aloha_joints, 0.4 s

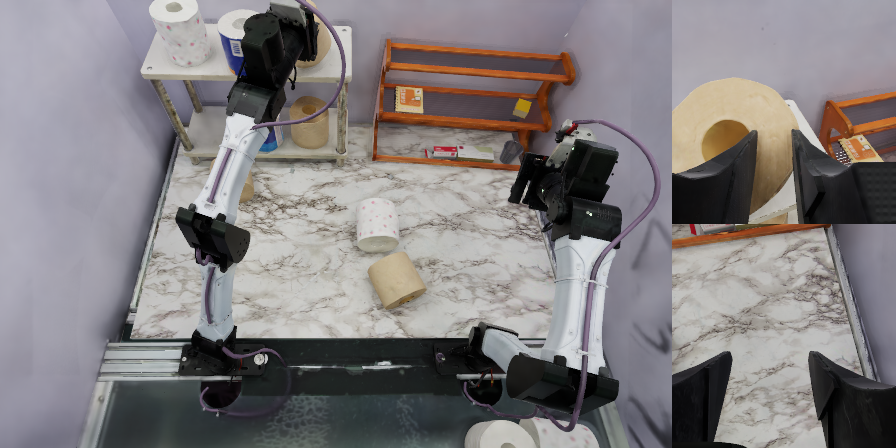R joints -16 62 78 -51 -2 -1, 286 -378 303, 78 -19 -59, -24 -97 0, 64. L joints -21 123 145 -14 0 -1, 579 87 481, 93 -34 13, -35 -94 0, 28. Camera -159 39 958, 49 -1 -87, -1 -100 0
[-0.359, 2.154, 2.529, -0.236, -0.007, -0.011, 0.31, -0.281, 1.088, 1.357, -0.895, -0.033, -0.018, 0.71]

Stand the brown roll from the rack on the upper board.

[-0.359, 2.147, 2.512, -0.214, -0.006, -0.011, 0.00, -0.281, 1.088, 1.357, -0.895, -0.033, -0.018, 0.71]
